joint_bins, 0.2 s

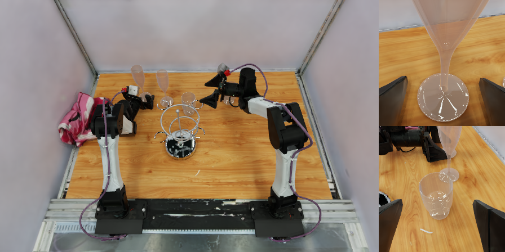R joints 14 119 77 33 -61 -7, 473 -35 168, 25 97 -8, 97 -25 -4, 93. L joints 2 141 64 78 20 -1, 574 274 29, 96 -29 1, -29 -96 2, 92. Camera -177 13 968, 51 2 -86, 0 -100 -2

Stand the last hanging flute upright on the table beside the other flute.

128 128 128 128 128 128 255 127 127 128 127 126 128 255
